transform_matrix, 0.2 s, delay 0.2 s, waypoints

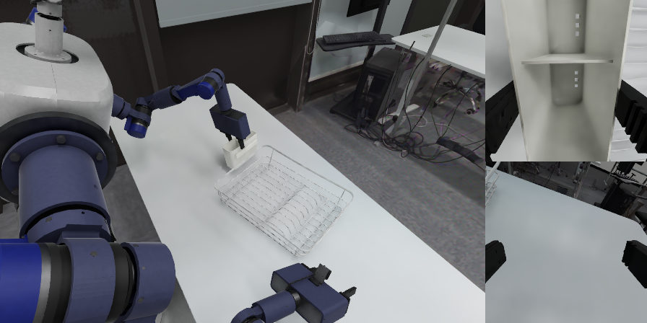R 443 -433 129, 92 0 -38, 12 -95 30, 82. L 495 161 126, 20 -8 -98, 29 -95 13, 53. Camera 80 -602 822, 37 64 -67, 87 -50 0
right matrix: 0.362 0.123 0.924 0.443 0.325 -0.946 -0.002 -0.433 0.873 0.301 -0.383 0.129; gripper: 0.082
left matrix: 0.936 0.290 0.199 0.495 0.310 -0.948 -0.075 0.161 0.166 0.132 -0.977 0.126; gripper: 0.053

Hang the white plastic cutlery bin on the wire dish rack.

right matrix: 0.363 0.122 0.924 0.441 0.324 -0.946 -0.002 -0.430 0.873 0.300 -0.383 0.129
left matrix: 0.935 0.286 0.208 0.504 0.307 -0.949 -0.075 0.137 0.176 0.134 -0.975 0.122; gripper: 0.047
